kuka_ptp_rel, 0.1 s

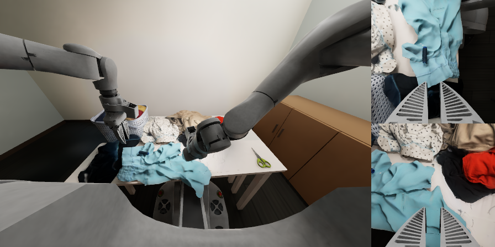R joints 32 -24 -135 -145 144 22 -57, 139 21 111, 47 19 -86, 37 -93 -1, 31. L joints -61 69 149 -123 -18 43 -76, 164 352 211, 0 9 -100, -100 0 0, 25. Base. Camera -237 26 583, 83 2 -56, 1 -100 -1

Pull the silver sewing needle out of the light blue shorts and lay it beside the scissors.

R: PTP_REL {A1 -0.10, A2 3.85, A3 0.40, A4 1.46, A5 2.57, A6 2.10, A7 1.19}
R: GRIP(32.4)
L: GRIP(25.8)
